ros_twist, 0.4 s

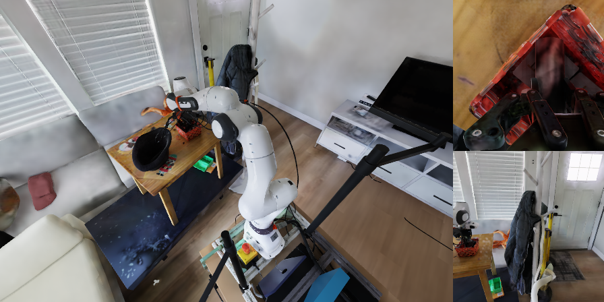R 706 11 573, -5 4 -100, 58 82 0, 35. Camera -175 331 1330, 55 -39 -73, -58 -81 0

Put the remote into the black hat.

twist: {linear: {x: 0.000, y: -0.001, z: 0.120}, angular: {x: -0.03, y: -0.02, z: 0.01}}
gripper: {position: 0.000}
